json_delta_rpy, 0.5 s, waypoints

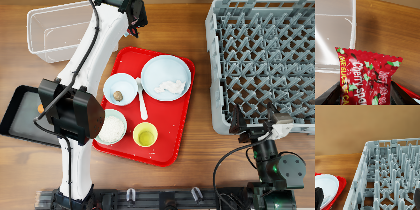R 244 -239 193, 100 8 -5, 8 -99 -11, 95. L 533 116 198, 52 15 -84, 24 -97 -3, 46. Camera 61 27 789, 31 0 -95, -1 -100 0

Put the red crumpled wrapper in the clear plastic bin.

{"right": {"position": {"x": 0.0, "y": 0.0, "z": 0.3}}, "left": {"position": {"x": 68.9, "y": 152.7, "z": -26.8}, "rotation": {"roll": 6.7, "pitch": -2.3, "yaw": 3.8}, "grip": 0.45}}
